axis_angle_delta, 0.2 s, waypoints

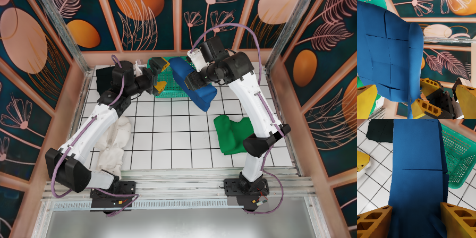R 350 -68 352, 49 37 -79, 60 -80 0, 51. L 367 50 364, 60 -77 -21, 14 -17 98, 91. Camera -165 5 946, 49 0 -87, -2 -100 -1

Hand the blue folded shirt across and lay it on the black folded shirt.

right rotation: -0.48 -0.39 0.78 0.1; gripper: 3.5
left position: 1.1 -1.4 -0.4; gripper: 9.2
